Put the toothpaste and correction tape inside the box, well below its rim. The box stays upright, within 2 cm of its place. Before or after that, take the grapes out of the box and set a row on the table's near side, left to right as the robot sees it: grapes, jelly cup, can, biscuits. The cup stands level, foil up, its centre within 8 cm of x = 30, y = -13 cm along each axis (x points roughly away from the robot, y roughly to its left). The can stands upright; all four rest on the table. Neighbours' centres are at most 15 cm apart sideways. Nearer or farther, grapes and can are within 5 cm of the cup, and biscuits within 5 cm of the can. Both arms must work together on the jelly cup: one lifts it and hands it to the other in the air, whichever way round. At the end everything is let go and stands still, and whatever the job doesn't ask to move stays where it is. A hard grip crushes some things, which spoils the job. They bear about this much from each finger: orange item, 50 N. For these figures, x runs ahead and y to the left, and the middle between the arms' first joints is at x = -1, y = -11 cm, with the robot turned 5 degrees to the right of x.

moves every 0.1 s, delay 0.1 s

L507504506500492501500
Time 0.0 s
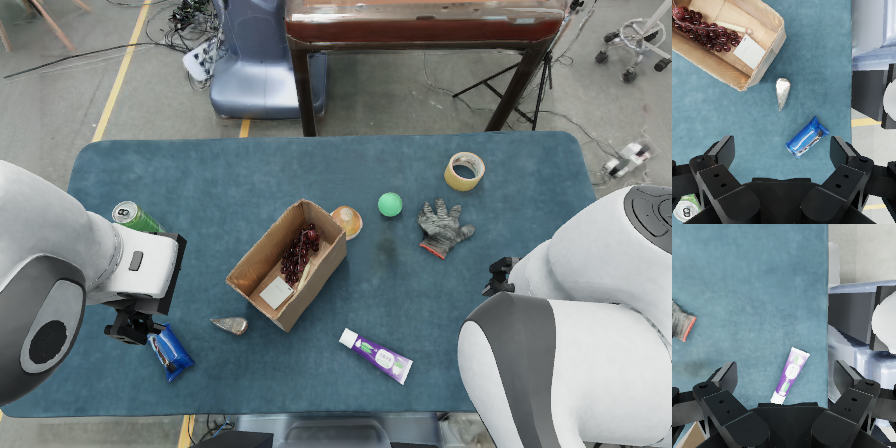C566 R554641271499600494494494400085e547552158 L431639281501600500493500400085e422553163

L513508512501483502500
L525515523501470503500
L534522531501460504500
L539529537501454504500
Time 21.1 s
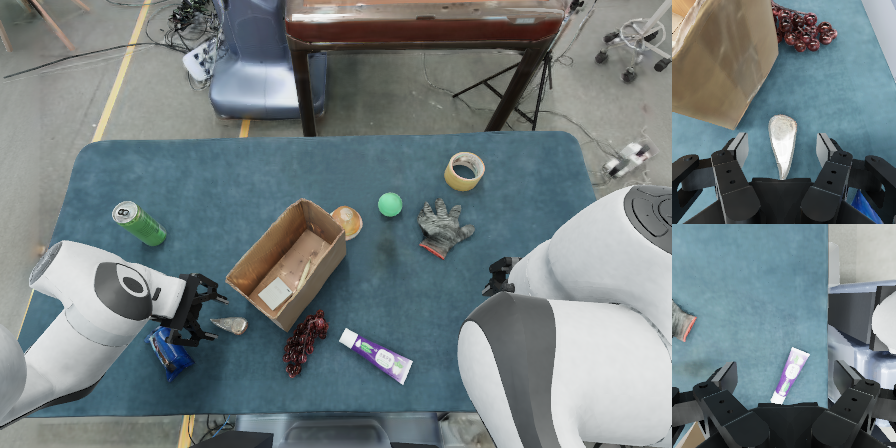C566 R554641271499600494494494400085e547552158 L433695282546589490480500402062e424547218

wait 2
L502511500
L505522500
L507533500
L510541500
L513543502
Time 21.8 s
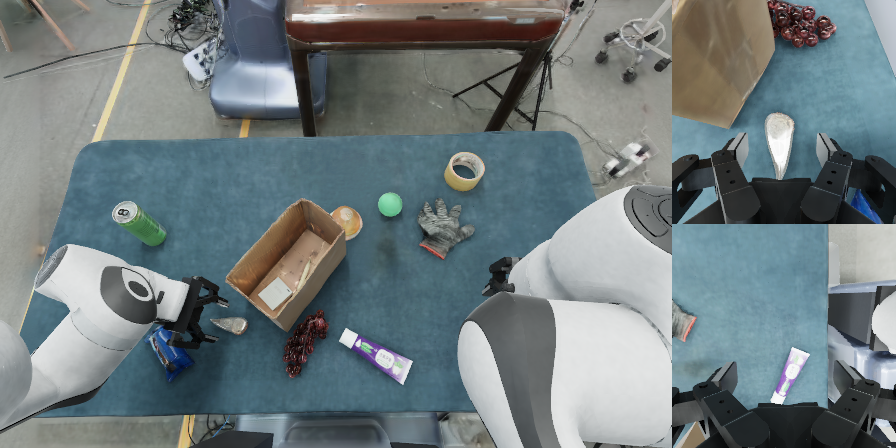C566 R554641271499600494494494400085e547552158 L433697281544590491480499402062e423547219

L513541503
L511531505
L509521508
L508513511
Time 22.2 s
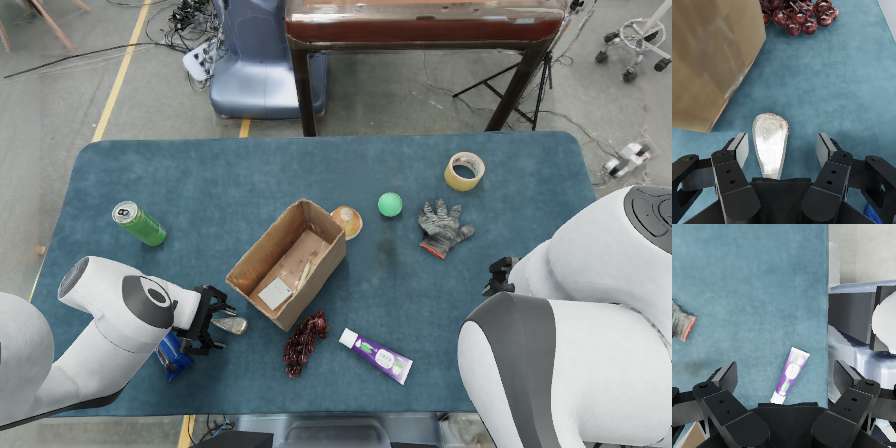C566 R554641271499600494494494400085e547552158 L435707278544589489480498402062e418550228

L507509512
L506507509
L504507505
L502505501
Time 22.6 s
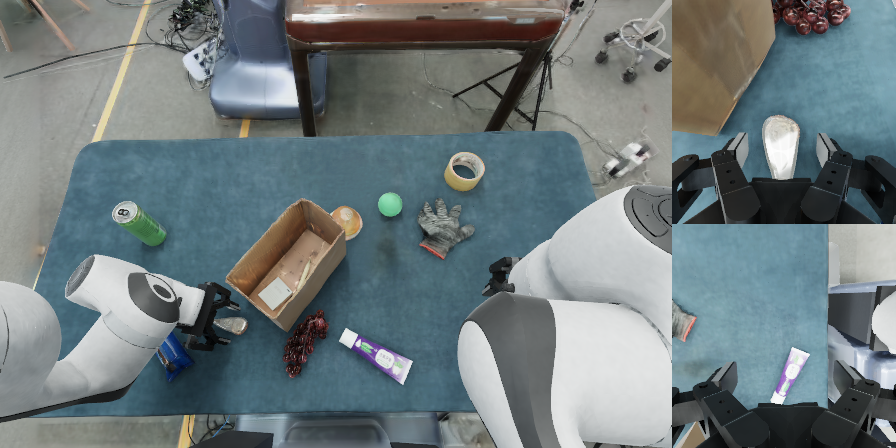C566 R554641271499600494494494400085e547552158 L437708282545589491480500402062e416552231

L500503499
L498501499500500500460
L498499499500500500460
L498498500500500501460
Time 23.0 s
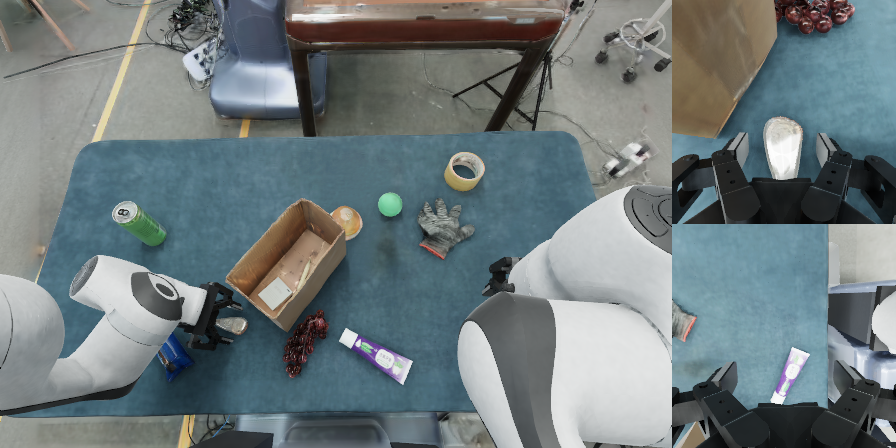C566 R554641271499600494494494400085e547552158 L437709282546588491480500402054e415553233

L499498499500500501460
L500498499500500501466
L500498499500500501466
L499498499500500501466
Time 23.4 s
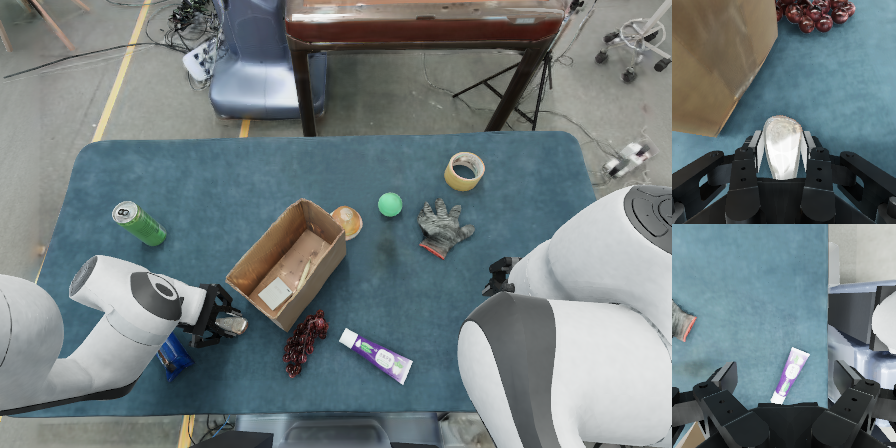C566 R554641271499600494494494400085e547552158 L437709282546588491480500402034e415552233

L499498499
L499498499
L499498499
L499498499
L499498499
L499498499
L499498499
L499498498
L500498498
L500499497
L500500497
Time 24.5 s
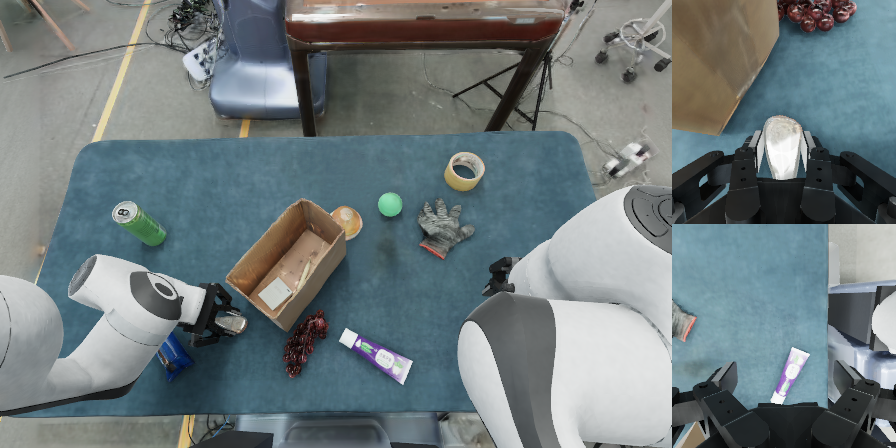C566 R554641271499600494494494400085e547552158 L436709282545589491481500402034e415552233

L501500497
L501500498
hold
hold
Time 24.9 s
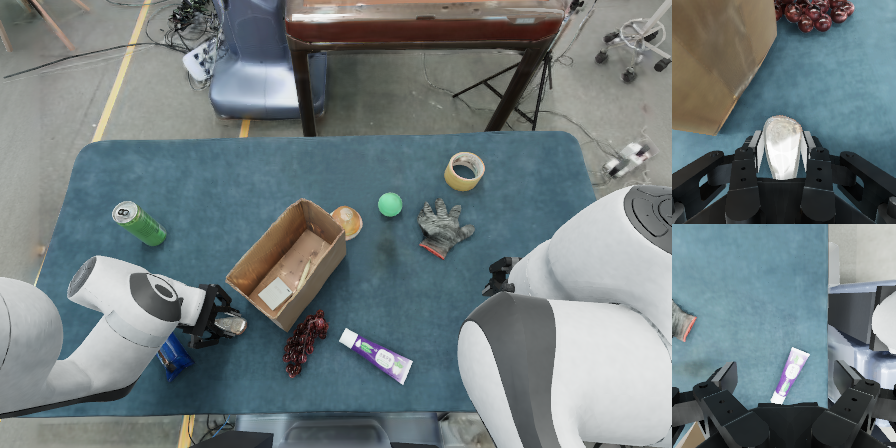C566 R554641271499600494494494400085e547552158 L436709281545589491481500402034e416552232

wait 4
L499486499
L499471499
L496447495501500501490
L492428491503500503490
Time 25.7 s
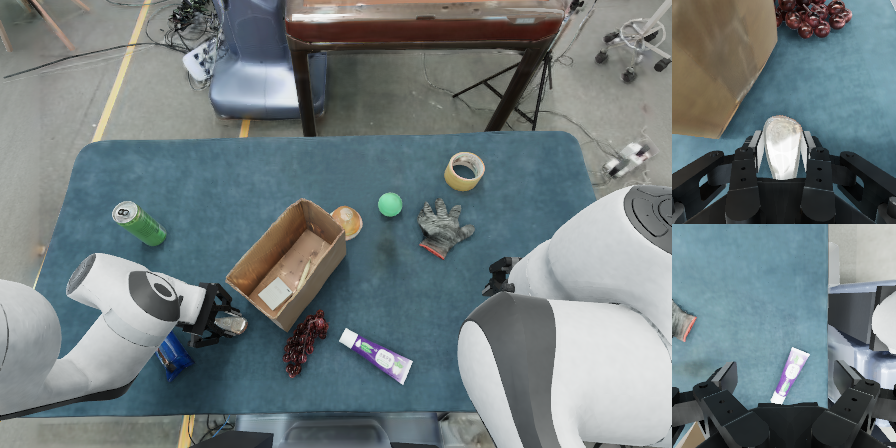C566 R554641271499600494494494400085e547552158 L437704282546588490480499402034e420550225

L488414487504499505490
L485407483505499506490
L488405486506498507490
L493407490507498507490
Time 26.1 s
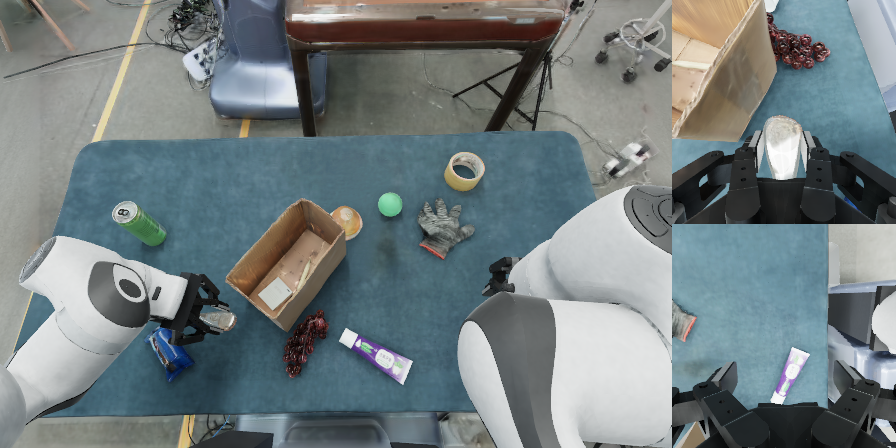C566 R554641271499600494494494400085e547552158 L436683280543590491480500402034e434546203

L510416504507498508490
L525424517507498507490
L544446534507499506490e509510473
L557464547506500505490e495498503
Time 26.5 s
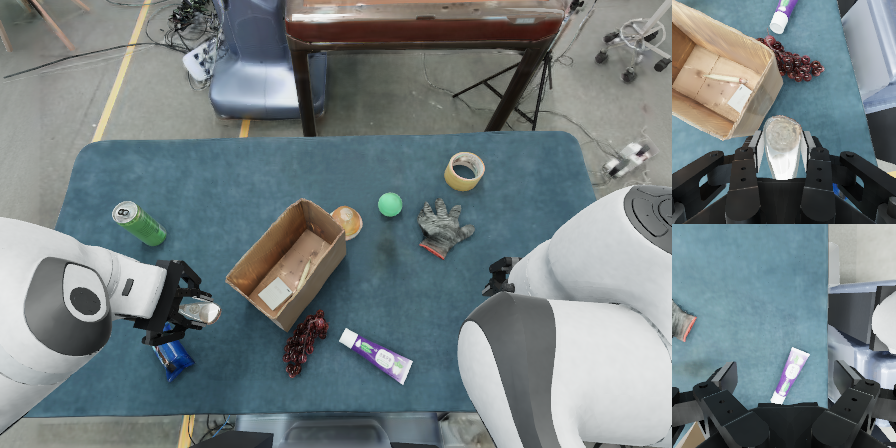C566 R554641271499600494494494400085e547552158 L440656282534594501484506402034e450552177

L566486556504501503490
L569500563503501502490
L569510566502501499490
L569514568501501497490
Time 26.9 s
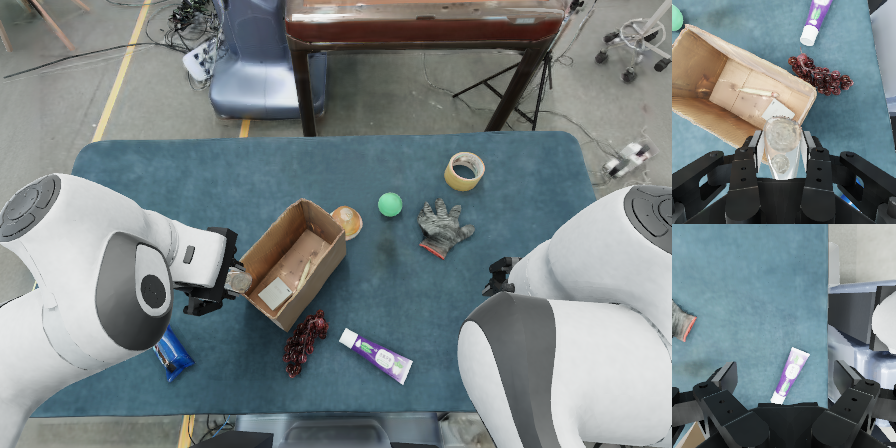C566 R554641271499600494494494400085e547552158 L455651293524597506483510402034e450552176

L560517562500501495490
L550518556500500495490
L531521542499500495490
L518524530499500494490
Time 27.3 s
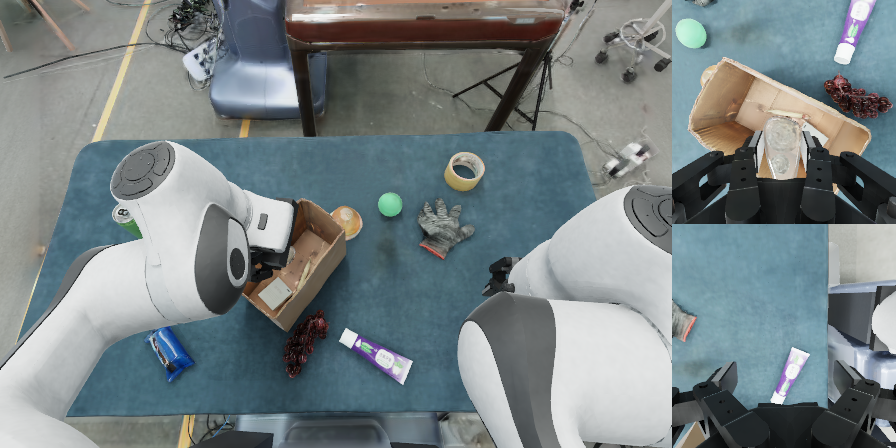C566 R554641271499600494494494400085e547552158 L472655306522597509483513402034e447548191

L509525521499501494490
L505526516499501495490
L507533516499501496490
L508540516499501496490
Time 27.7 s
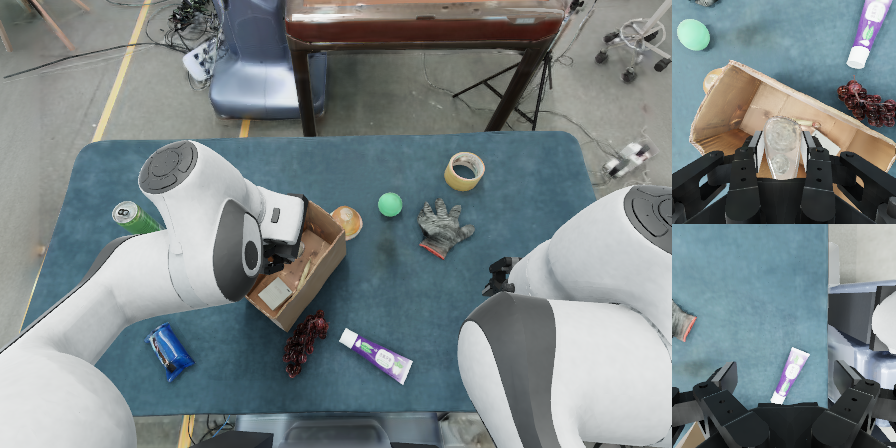C566 R554641271499600494494494400085e547552158 L474661310523597508484512402034e442547201

L511548517499500496490
L513552518499500495490
L514554519499500494490
L516555520498500492490
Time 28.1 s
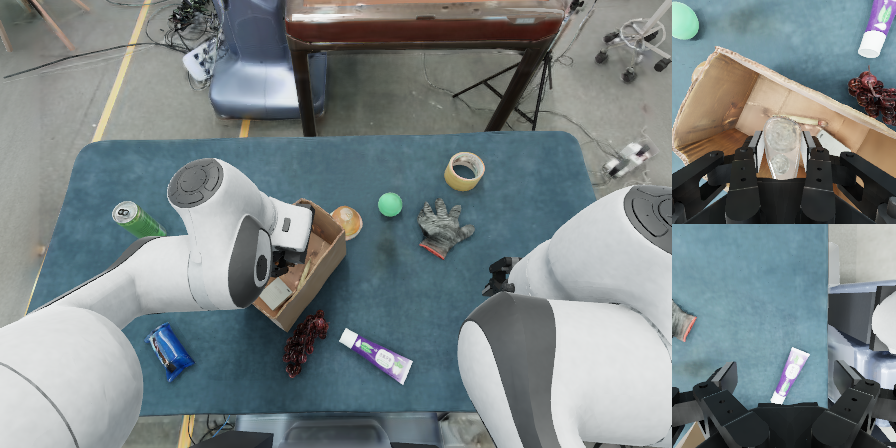C566 R554641271499600494494494400085e547552158 L474674312519598510482513402034e435547215

L516552519498500492490
L515550518498499492490
L514546518498499492490
L514542518498499493490
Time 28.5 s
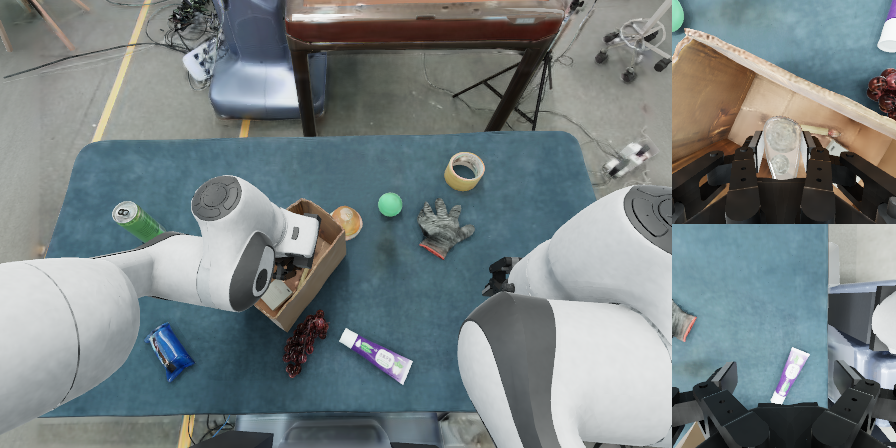C566 R554641271499600494494494400085e547552158 L477688314522597509482513402034e426551231

L512540518498499494490
L511539519499499495490
L510538518499499496490
L509537517499499496490
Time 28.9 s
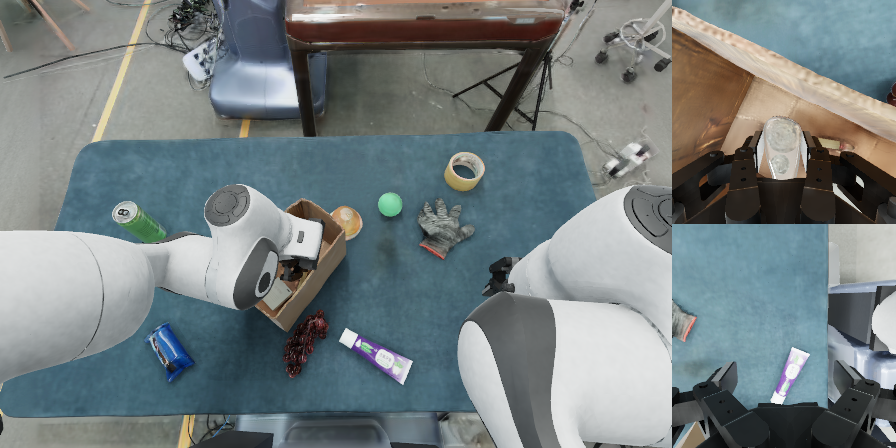C566 R554641271499600494494494400085e547552158 L479695316524597508482513402034e424556240

L507529515499499497490
L505522514499499497490
L503516512499499497490
L501512512
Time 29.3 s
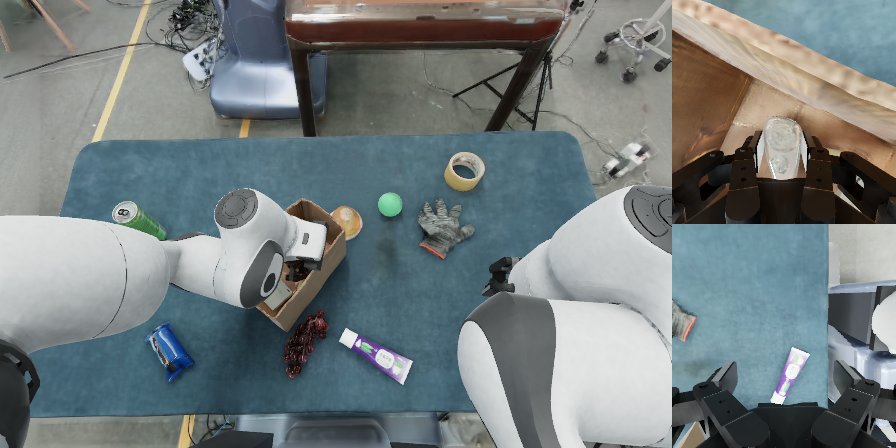C566 R554641271499600494494494400085e547552158 L480701317524597508482512402034e424559246

L500511511
L500512510
L500512509
L501511506
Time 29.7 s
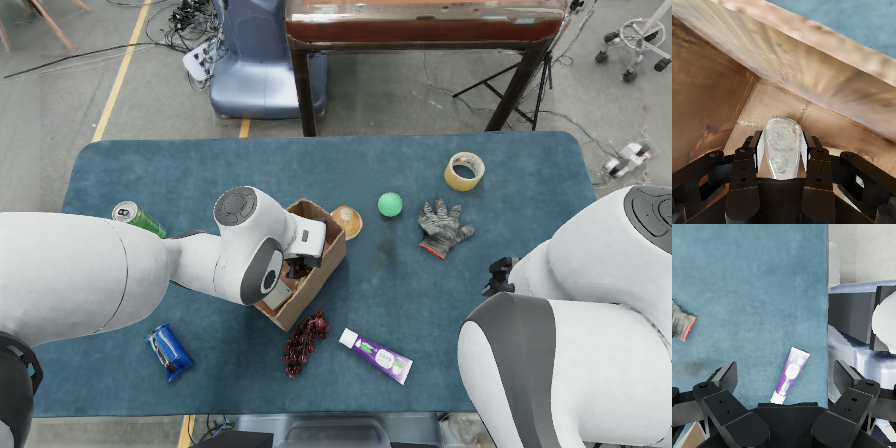C566 R554641271499600494494494400085e547552158 L480702319525596508484513402034e424560248

L502508503
L502504501
hold
L499496499
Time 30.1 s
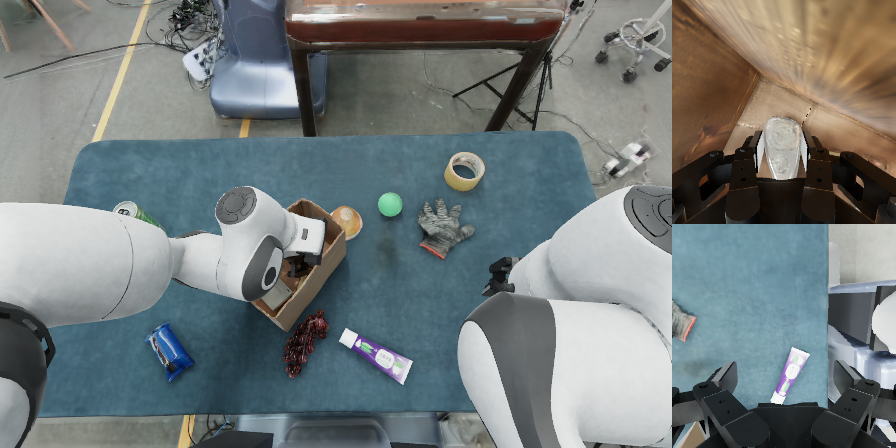C566 R554641271499600494494494400085e547552158 L481705320527596507485512402034e422563251

L499495499
L498495498
L498496498
L498496498
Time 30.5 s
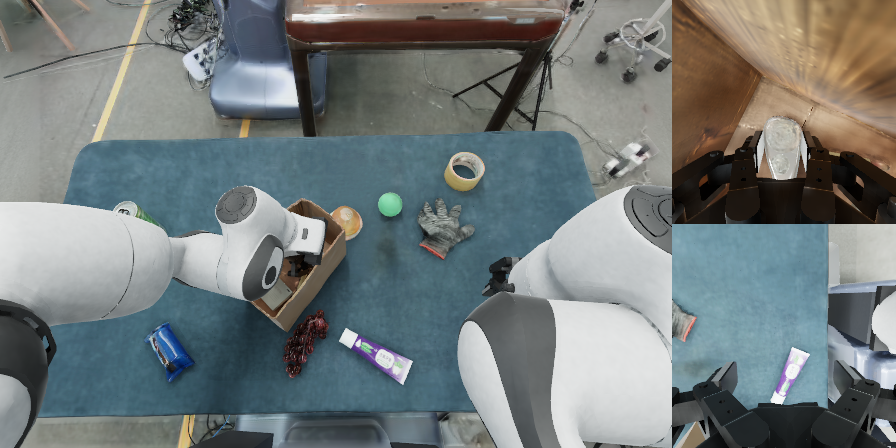C566 R554641271499600494494494400085e547552158 L481705320527596507484512402034e422563251

L498496498
L498496498
L498497497
L499498496
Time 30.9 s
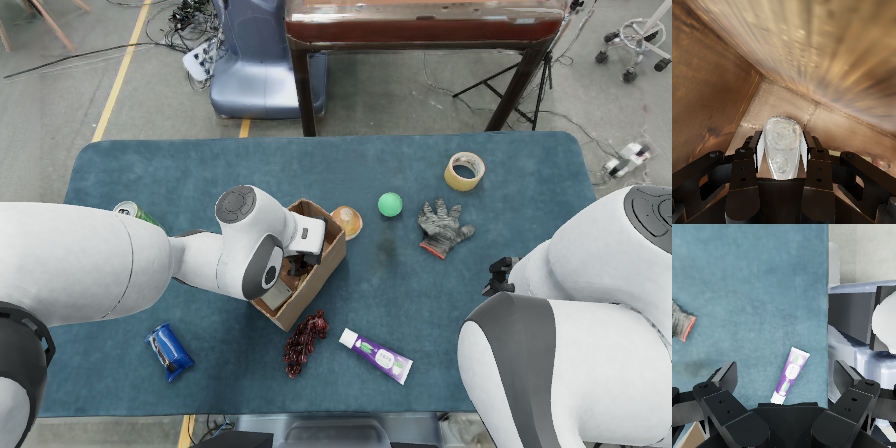C566 R554641271499600494494494400085e547552158 L481704321527596508483513402034e423563251

L499499495
L499500495
L500500496
L500500498
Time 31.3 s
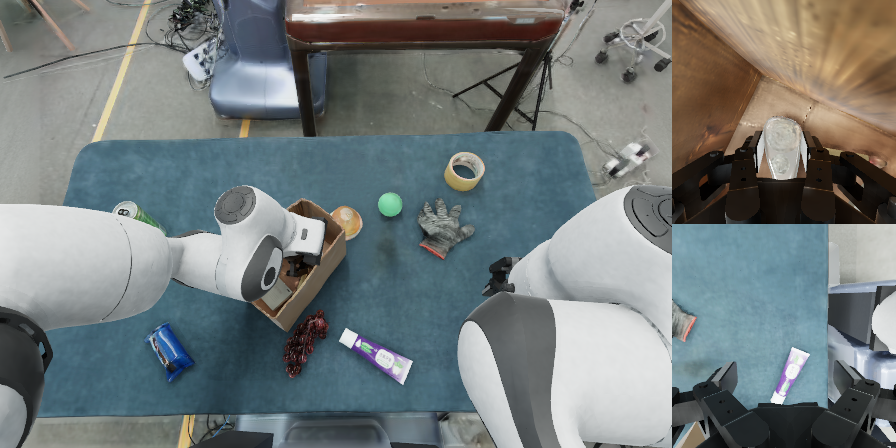C566 R554641271499600494494494400085e547552158 L480704320527596508483513402034e423562250

hold
hold
L501500500500499500516
L501500500500499500516
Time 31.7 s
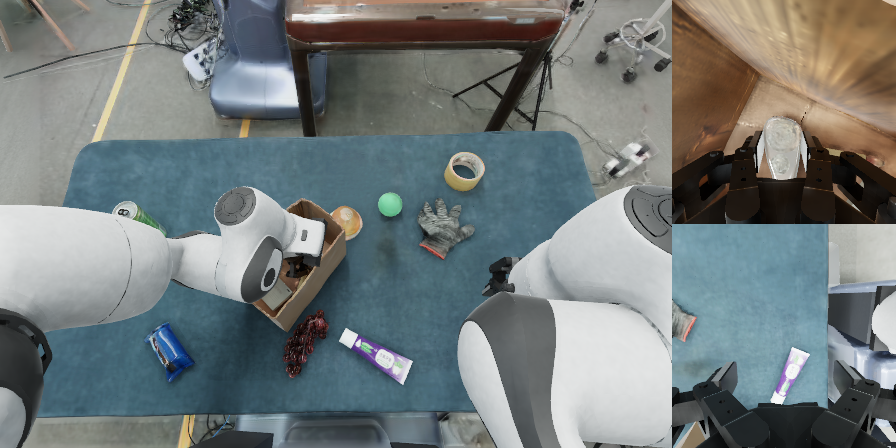C566 R554641271499600494494494400085e547552158 L480704320526596508483513402034e423562250

L501500500500499500516
L501500501500499500511
hold
hold
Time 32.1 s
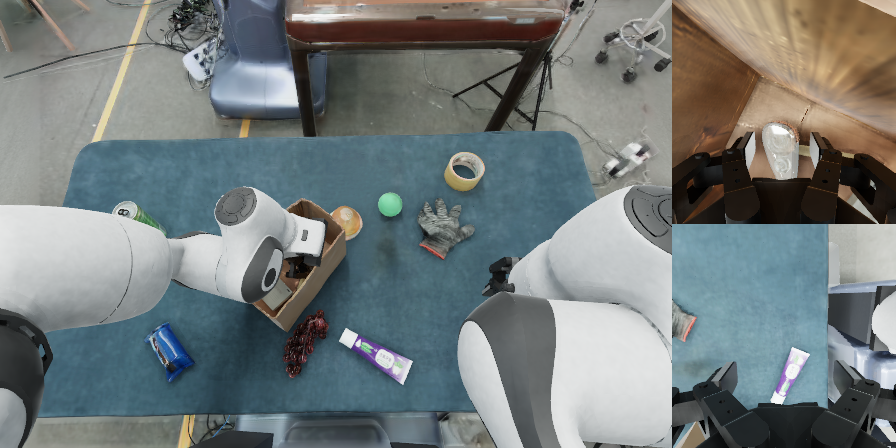C566 R554641271499600494494494400085e547552158 L481704320526596508483512402050e423562250

hold
hold
hold
hold
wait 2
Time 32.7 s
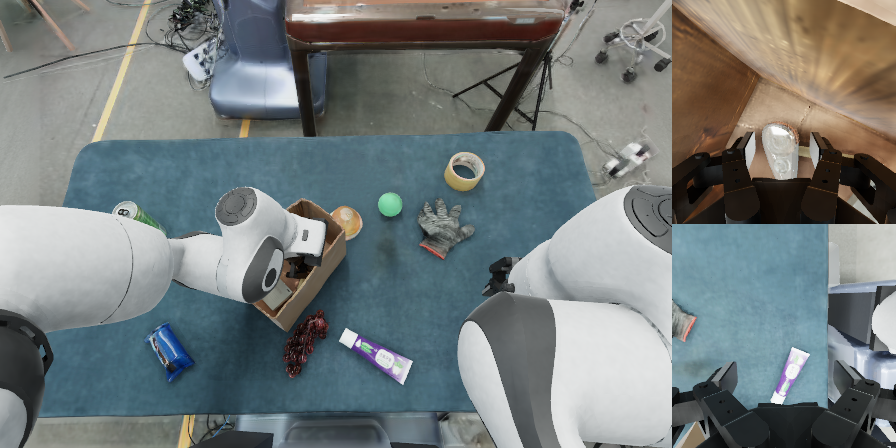C566 R554641271499600494494494400085e547552158 L481704320526596508484512402050e423562250

hold
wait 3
L499488499
L497476497
R489510501499502498500 L495462493
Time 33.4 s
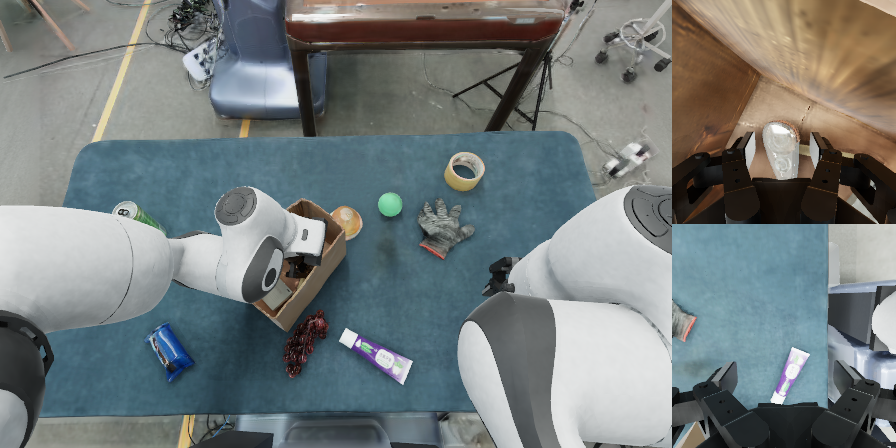C566 R554641271499600494494494400085e547552158 L481703320526596508484513402050e423561248

R478520501497505496500 L492453488
R460537503495509492500 L487443483499503501500
R445551506494512489500 L482437479499504502500
R435562508493513488500 L480433477500504503500
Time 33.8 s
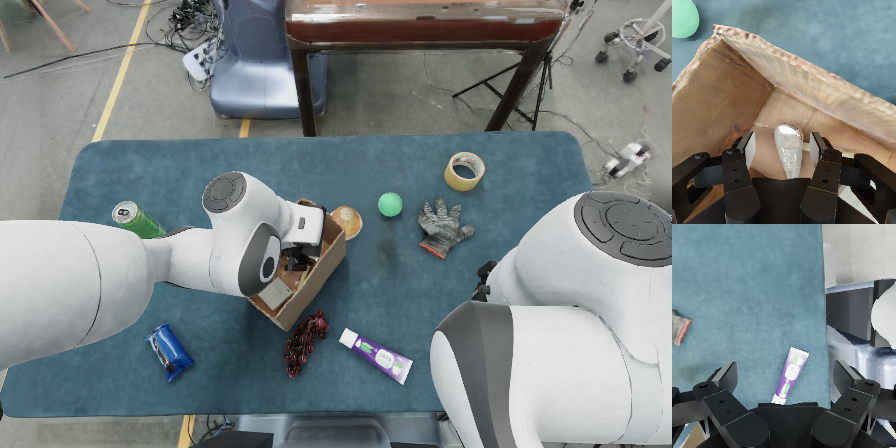C566 R549646270504600492488493401085e545551160 L481689320529595509487513402050e424555238

R430567509492514488500 L478432476500504504500
R430569510491515488500 L465438477501503506500
R430569511491515489500 L454444478501503508500
R432566513492515489500 L433464482500503508500
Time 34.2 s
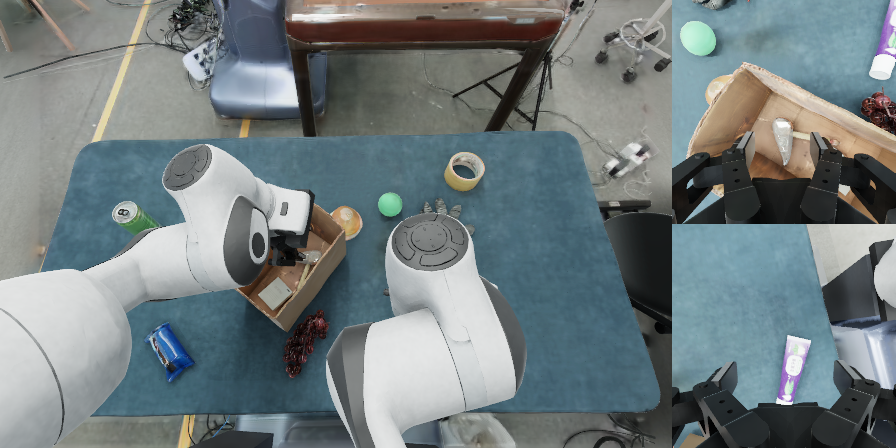C566 R527666270519597484471490405085e542547179 L476666315529596507486512402050e435547214

R435564515492514488500 L418482486500502507500
R443559515493512489489 L409499490498502506500
R449556514494511491489 L407510492497502504500
R461547513495509493481 L409515493496503503500
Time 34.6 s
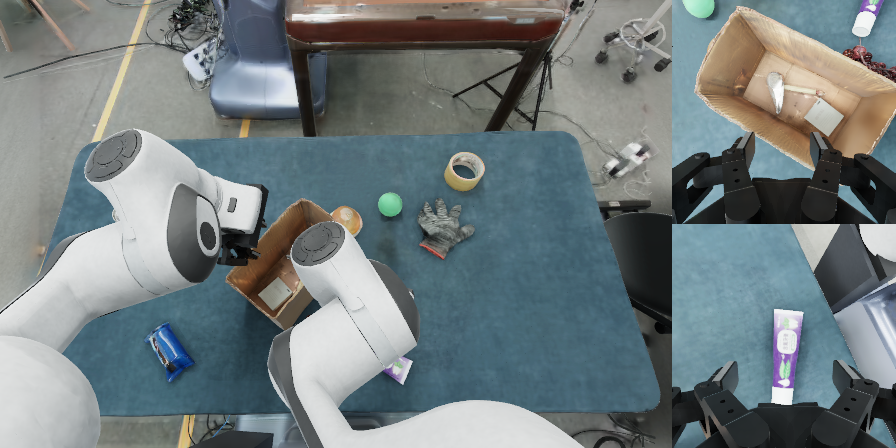C566 R513680271529593477459491409079e539546202 L455660313522597509486513402050e442547201

R471540510496508494490 L411516493496504504500
R482526508497505496491 L413516494496504504500
R490514507498503498500 L415516495496505503500
R495505507 L419518496496505502500
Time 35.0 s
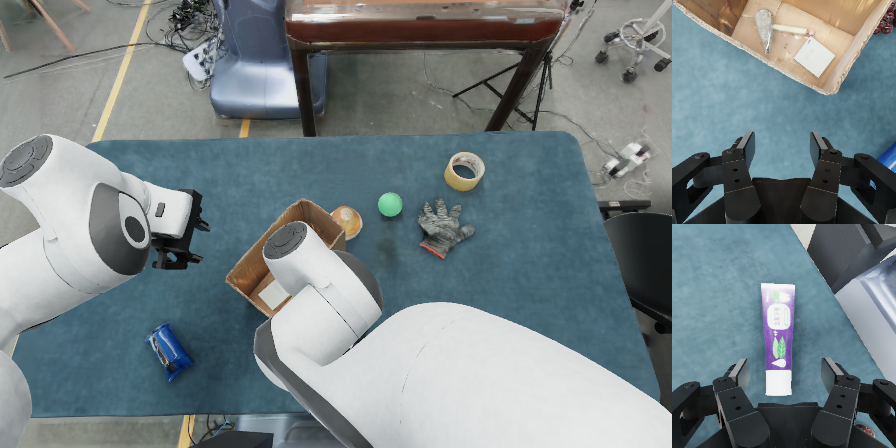C566 R504692272531591471451489413064e539551221 L424662312516598509487511402050e439546204

R498501506 L422519497495505501500
R499500505 L431518500496505500500
R499500504 L440516504496505500500
R499501504 L454514506497505499500
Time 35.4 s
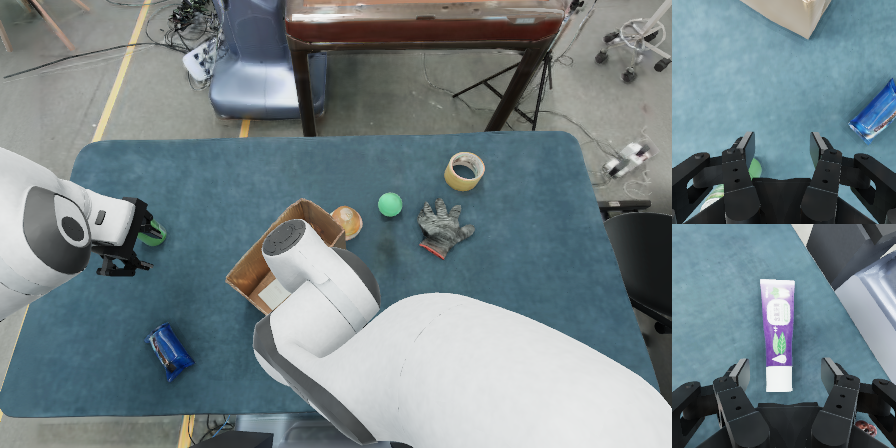C566 R504691273531590471451489414064e539552223 L402664309512599506486508401050e433546208

R498502503 L464513507497505499500
R498503501 L478511506498505499500
R499503500 L487510505498505499500
R499503500 L493509504498505499500
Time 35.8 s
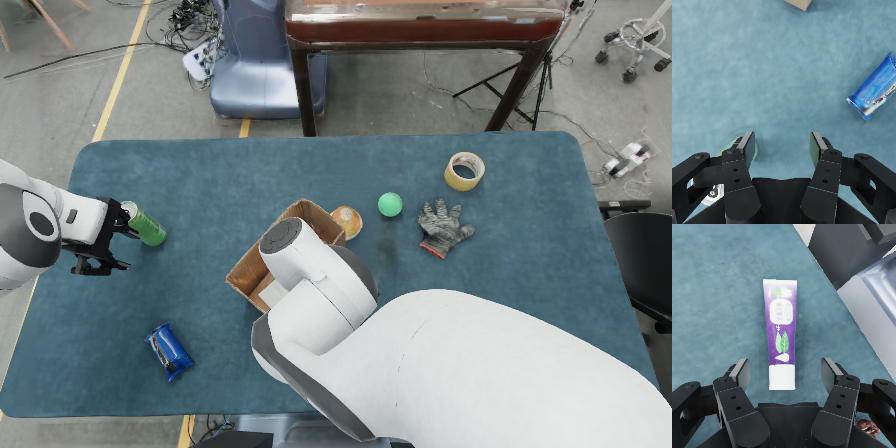C566 R504691273532590471451490414064e538552224 L394665310512599506486507401050e428546211

L495509503498505499500
L495509502498504499500
L495509502498504499500
L496509502499504498500
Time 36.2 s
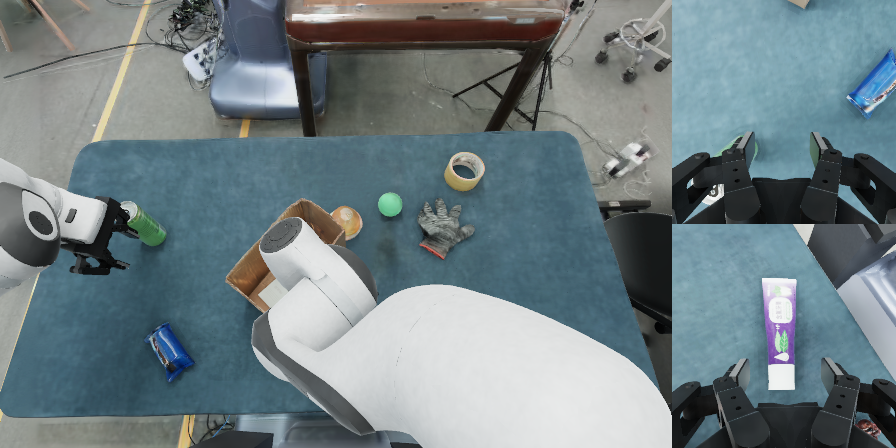C566 R504692274532590470451489414064e538552225 L394665310512599505485507401050e427546212

L497507503499503498500
L498504502
L500501502
L502498501
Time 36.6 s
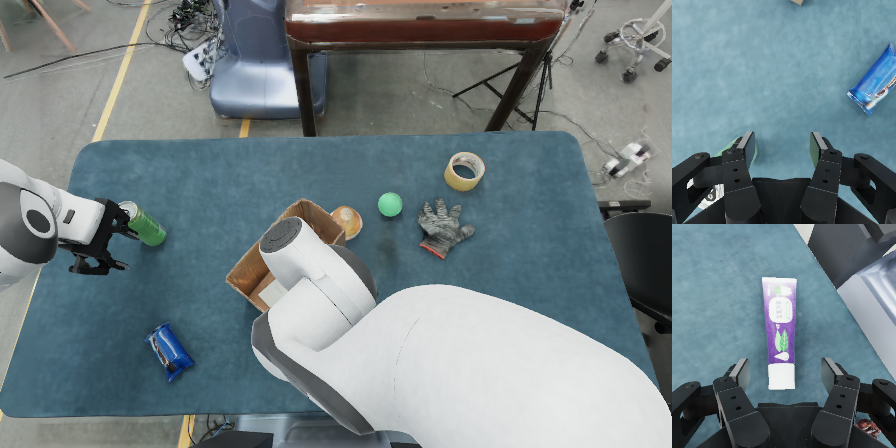C566 R504692274532590470451489414064e538552225 L392668311514599504482506402050e424546214

L502497499
L502497498
L500498496
L500498496
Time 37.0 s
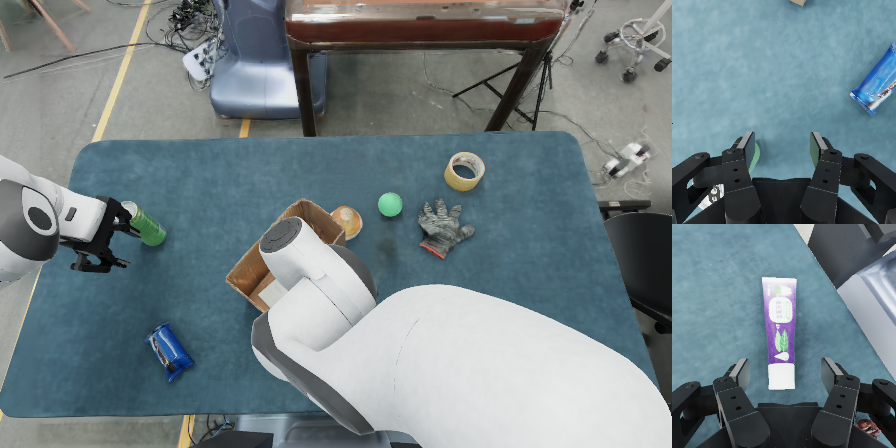C566 R504692274532590470451489414064e538552225 L393668312514599503482506402050e424546215

L500498496
L500498496
L499498496
L499498497
L499498497
L500498497
L500499497
L500500498
L501501498
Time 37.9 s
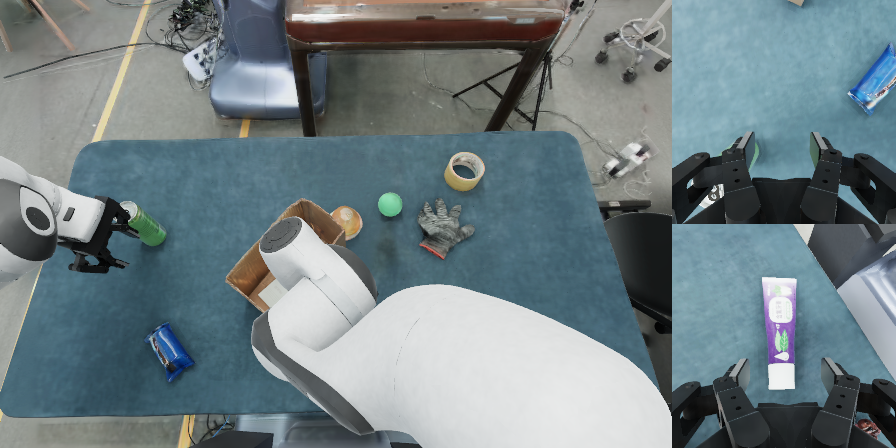C566 R504692274532590470451489414064e538552225 L392667311513599503481506402050e425546214

hold
hold
hold
hold
